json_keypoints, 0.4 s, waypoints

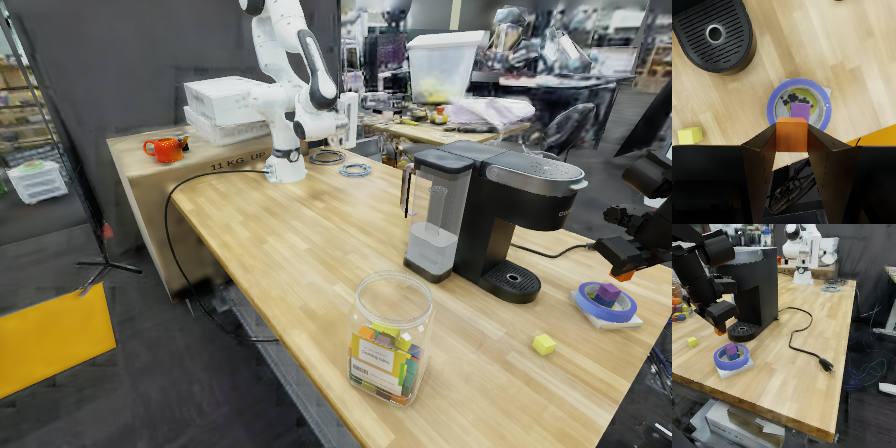R 303 -76 127, 24 -5 -97, -20 -98 0, 22. Camera 94 657 541, 78 -38 -50, -45 -89 -2
{"arm": {"points": [274.4, -70.4, 243.2, 307.5, -55.6, 127.0, 299.2, -96.3, 126.9]}}

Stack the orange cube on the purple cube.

{"arm": {"points": [283.0, -85.1, 229.8, 317.2, -77.8, 113.7, 306.6, -110.4, 113.6]}}
